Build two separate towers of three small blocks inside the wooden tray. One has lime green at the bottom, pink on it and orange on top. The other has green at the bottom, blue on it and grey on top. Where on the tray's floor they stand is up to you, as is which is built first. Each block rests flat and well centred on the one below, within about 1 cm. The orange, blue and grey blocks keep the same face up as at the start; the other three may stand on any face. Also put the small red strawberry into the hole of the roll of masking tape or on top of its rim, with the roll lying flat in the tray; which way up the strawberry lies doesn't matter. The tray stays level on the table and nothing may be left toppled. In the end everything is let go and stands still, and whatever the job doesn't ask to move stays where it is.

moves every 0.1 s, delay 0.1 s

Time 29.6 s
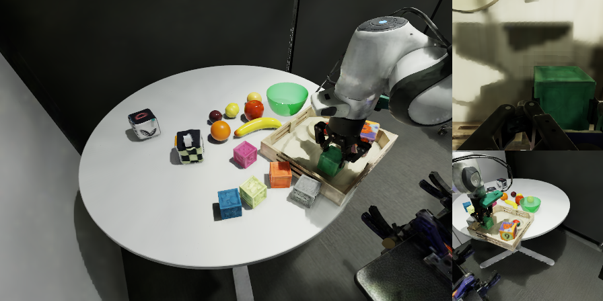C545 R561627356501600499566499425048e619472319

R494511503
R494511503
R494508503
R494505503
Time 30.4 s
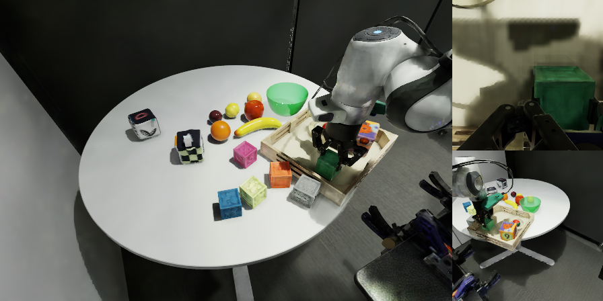C545 R560631357500600500567500426048e617475322

hold
hold
hold
hold
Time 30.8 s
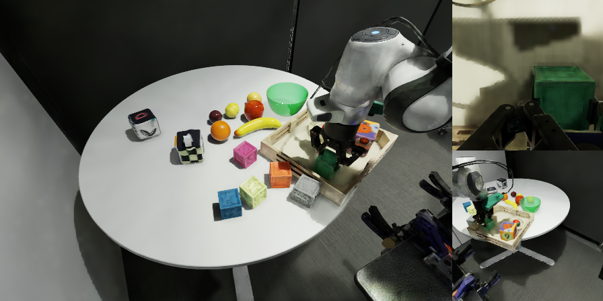C545 R559631357500600500567500426048e617475322

hold
R500502500
R500504500
R500504499500500500523
R500503499500500500523
R499502500500500500523
R499501500500500501516
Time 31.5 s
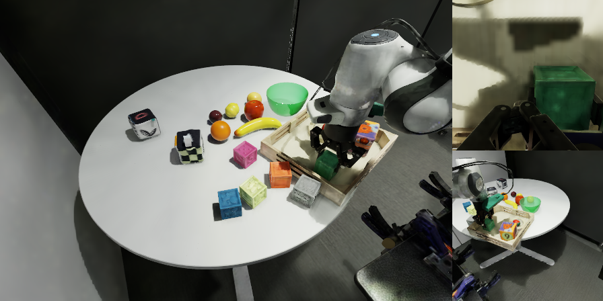C545 R560632357500600500567500426059e617475323

R499501500500500501507
hold
hold
hold
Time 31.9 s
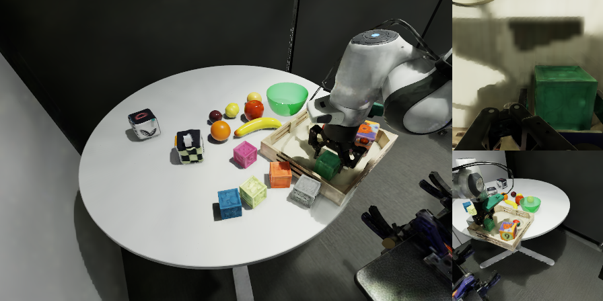C545 R559632357500600500567500426071e617476323

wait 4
R501490500
R501480500
R498464499500500500509
R496450497500500499509
R489450491499500498507
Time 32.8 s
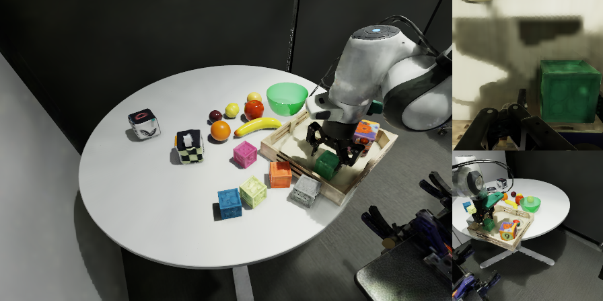C545 R556627358497600500566502425080e618473320

R483455485500499497500
R480465481499499496500
R475476479499498497500
R470484480498499497500
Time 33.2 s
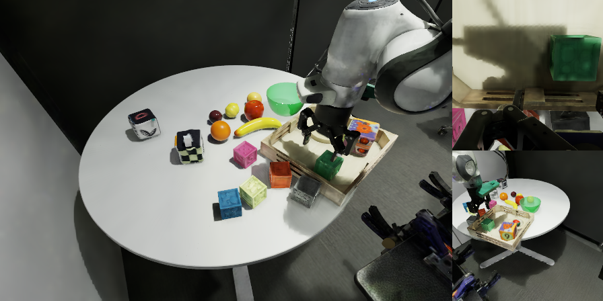C545 R549617356497600501566503425080e619469314

R465488481498500497500
R461492481498502497500
R457495481497502498500
R456499481497502498500
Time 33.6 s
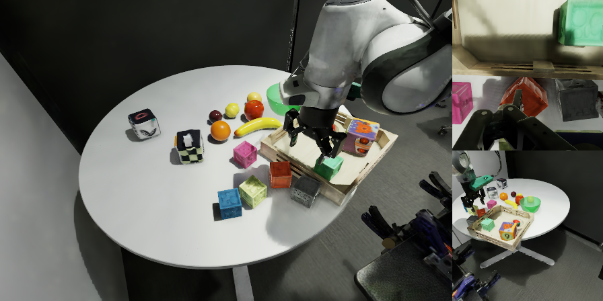C545 R538614351498600502567503426080e615469312

R455502483497502498500
R455505484497502498500
R456506486498501498500
R459508488498501497500
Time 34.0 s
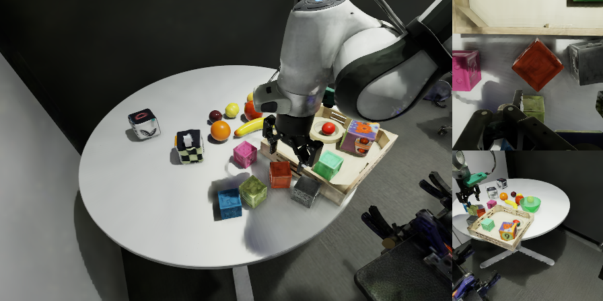C545 R522613344497600501567502425080e608472314

R463509490498501497500
R468509492499501497500
R473509494
R480507497
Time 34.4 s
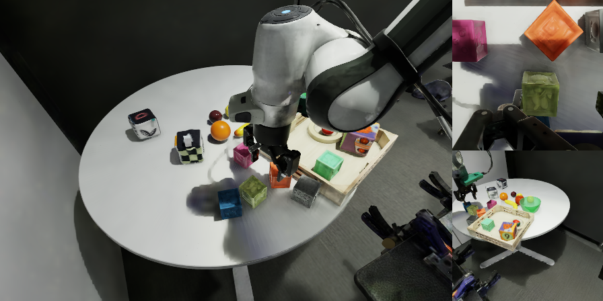C545 R512616340498600500566502425080e602477316

R485507498
R489507499
R492507500
R493507500
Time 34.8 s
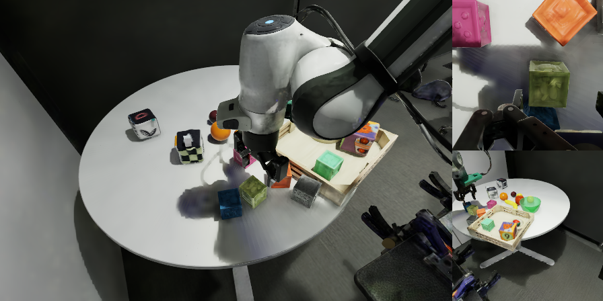C545 R508618339498600500566502425080e599480317

R493507499
R493506499
R493506499
R496504499
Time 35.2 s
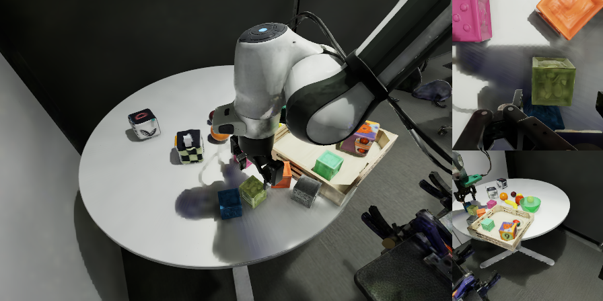C545 R505620338498600500566501425080e596482318

R498502500
hold
R501499502
R501498502
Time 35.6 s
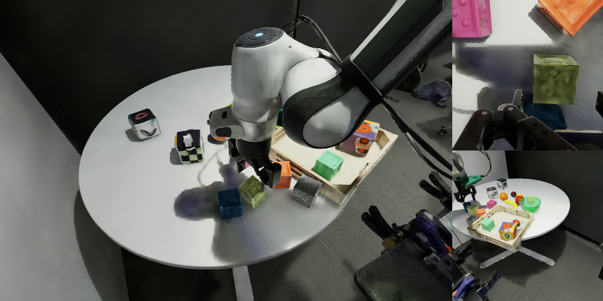C545 R505621338498600500566501425080e596483319

hold
hold
hold
hold
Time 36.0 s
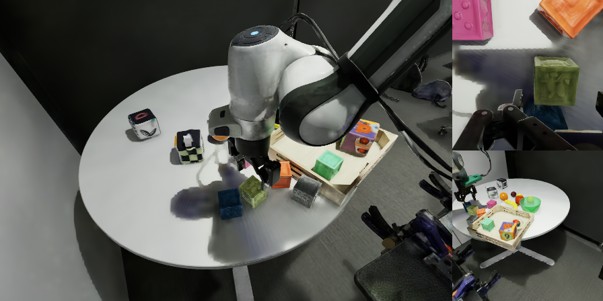C545 R505621339500600500566500425080e595483318

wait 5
R501510500
R501518500
R501523500
R499524501
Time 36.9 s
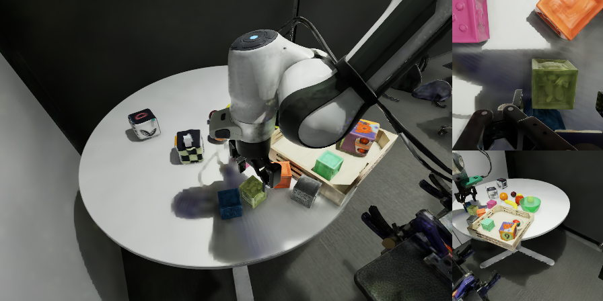C545 R506623339501600500566499425080e594484319

R496521501
R495517501
R494514502
R494512502
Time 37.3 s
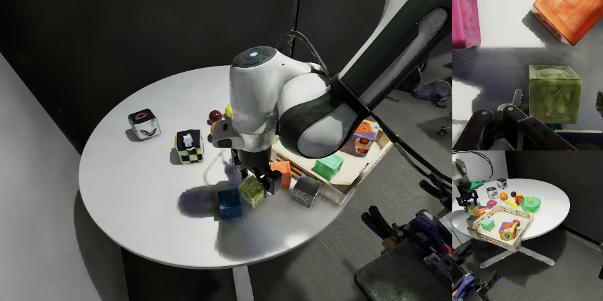C545 R507629338502600499565498424080e592487321

R495511502
R495510501
R495509501
R495506501
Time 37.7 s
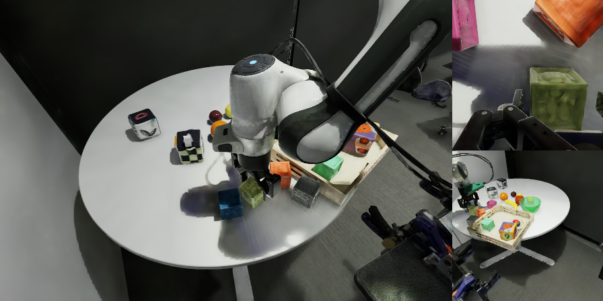C545 R506633339502600499565498424080e591489322

R495504501
R495502501
R496501501
R497501501
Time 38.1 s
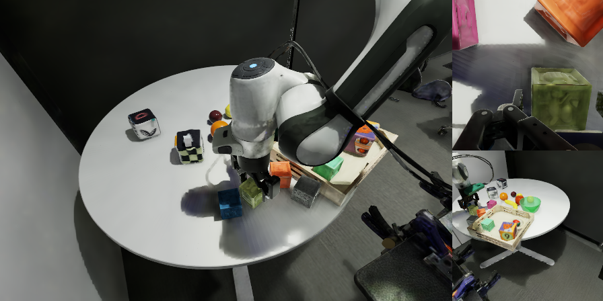C545 R506633339502600499566498425080e591490322

hold
hold
hold
hold
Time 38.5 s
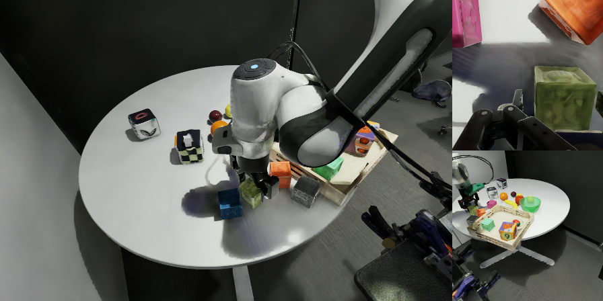C545 R505634339500600500566500425080e590490322

hold
R501500499500500500460
R501500499500500500460
R501500499500500500460
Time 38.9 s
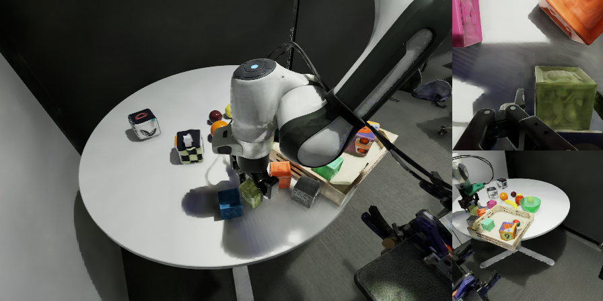C545 R505634339500600500566500425067e590491322

R501500499500500500460
R501500500500500500460
R502500500500500500460
R502500500500500500460
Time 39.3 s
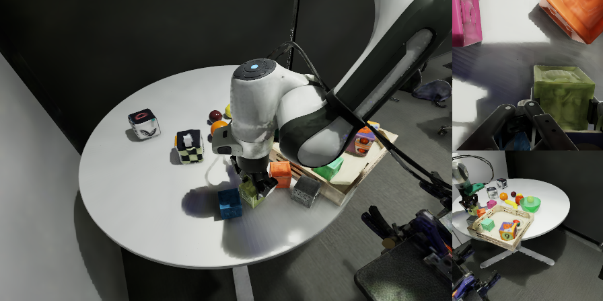C545 R505634339500600500566500425048e590490322

R502500500500500500460
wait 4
R505489500
R509479500
R510458502
R510437503
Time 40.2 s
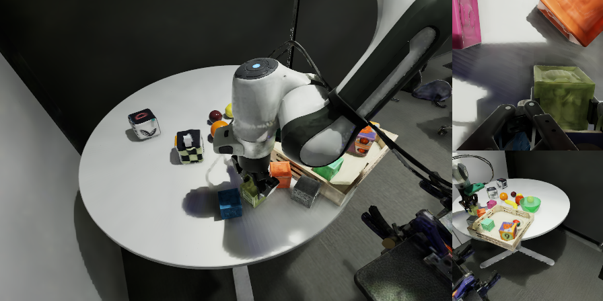C545 R506632339500600500566500425048e592489321

R518427512
R528426521
R536443527498498498490
R540460529498497497490
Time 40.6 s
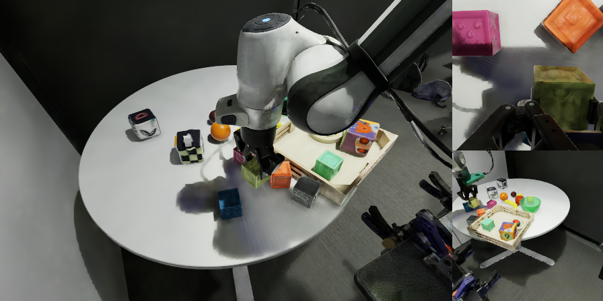C545 R509615345498600502564503424048e599480318

R540474528497497498490
R528484516496497498490
R525489515496497499490
R524491516497497499490
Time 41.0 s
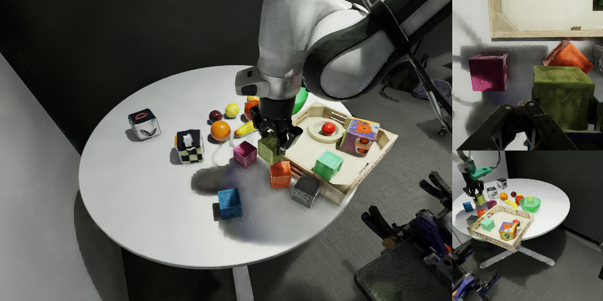C545 R520609356499600502565502424048e607474316

R521492514497498499490
R517492512497498499490
R520496517497498500490
R523499522497498500490
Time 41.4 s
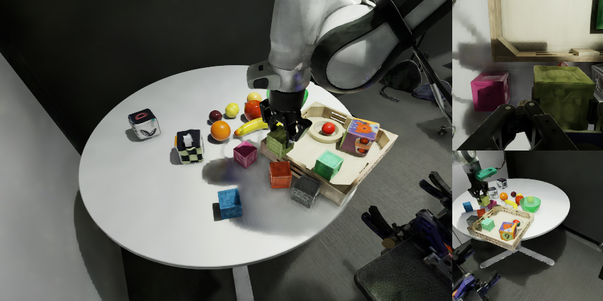C545 R526609362500600502565502424048e610474318

R525501525497498500490
R525508526497498501490
R522515526497498501490
R520522526497497502490
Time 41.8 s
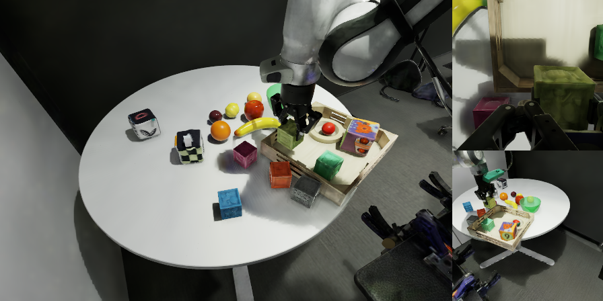C545 R534611370502600502565501424048e613474319

R512519519497497502490
R506524515498497502490
R501525513498497502490
R499526512499497501490
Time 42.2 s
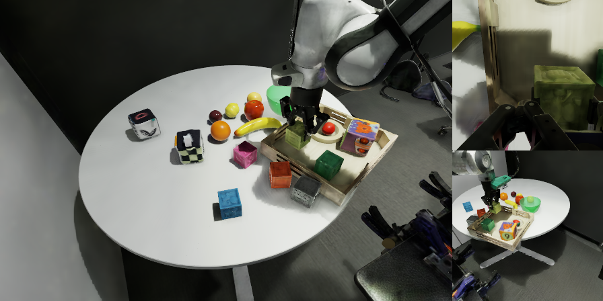C545 R541619375501600501565500424048e614478324

R497524512499497501490
R495521512499497501490
R492513510
R491510508
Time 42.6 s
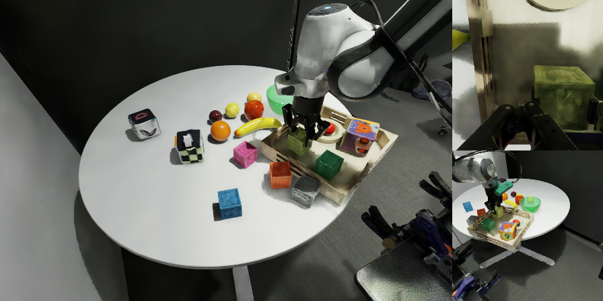C545 R543625376501600500565499424048e613481327

R491508508
R491508507
R491509507
R491510507
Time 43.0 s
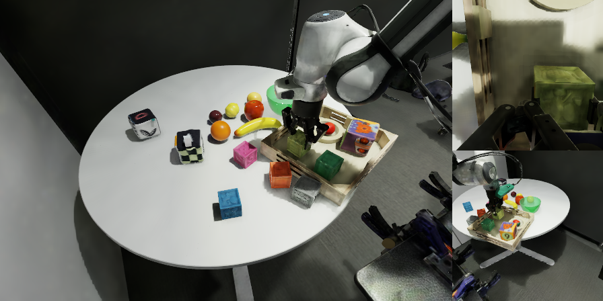C545 R543628377500600499566499424048e613483329

R491510507
R491508507
R491505507
R491502507
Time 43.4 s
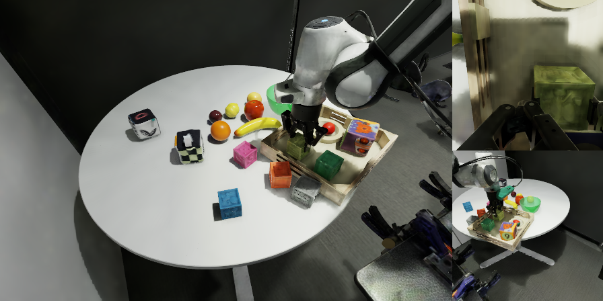C545 R543631377500600499566499425048e612485330

R492500507
R492499507
R493500505
R496500503
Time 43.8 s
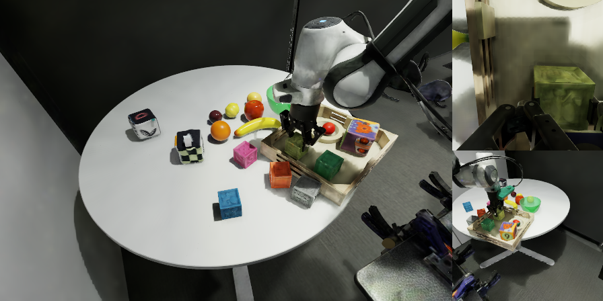C545 R542631378500600500566500425048e612485331

hold
hold
R502500499
R502499499
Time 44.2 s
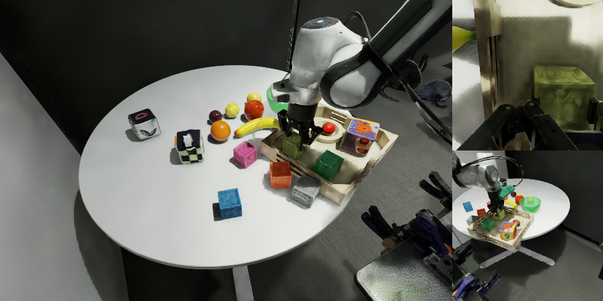C545 R541631379499600500566500425048e611486331

R502499499
hold
hold
hold
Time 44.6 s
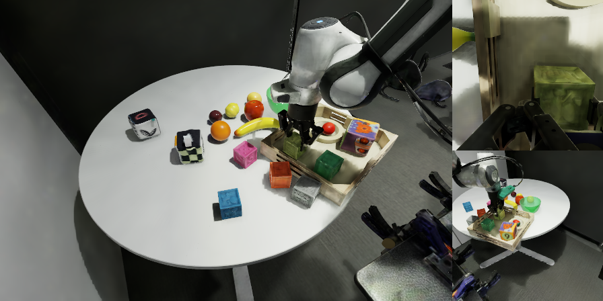C545 R541631378500600500567500425048e611486331

R500501500
R500504500
R500504500500500500523
R500504500500500500523
R500503500500500500523
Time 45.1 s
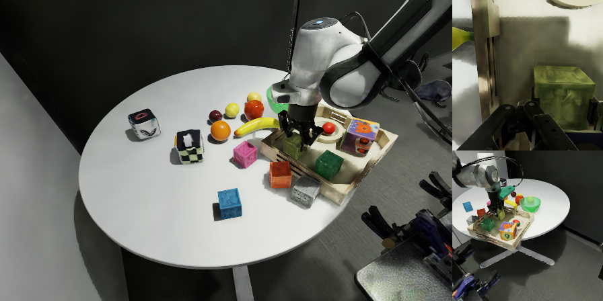C545 R541632378500600499567499426055e611486331

R500502500500500500516
R500502501500500500507
hold
hold
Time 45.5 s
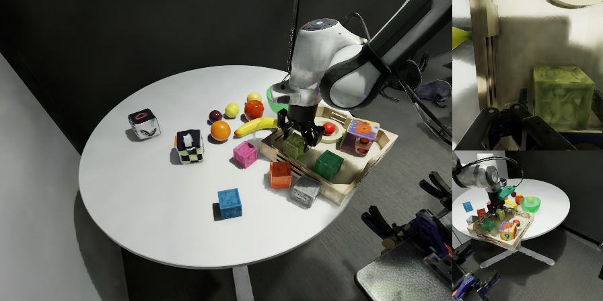C545 R541632378500600499567499426071e611487332

hold
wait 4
R500489500
R500479500
R496461499500500500509
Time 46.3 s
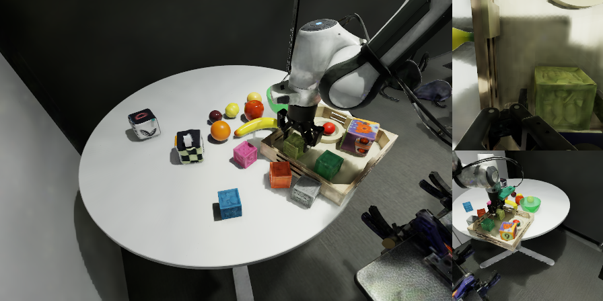C545 R541632379500600499567500426071e611486331

R492445496500501500509
R481446493499501500506
R473453490
R468465487
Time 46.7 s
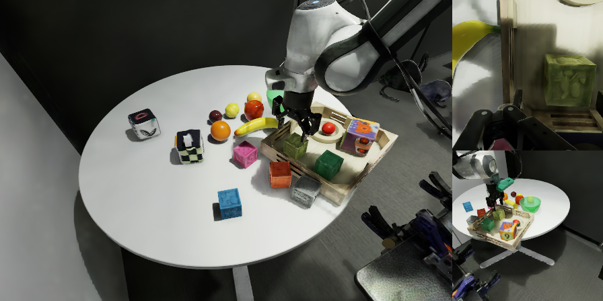C545 R535619380500600502567501426080e611482327

R462480487498502500500
R457490487497503500500
R453496488497504500500
R463500491497504500500
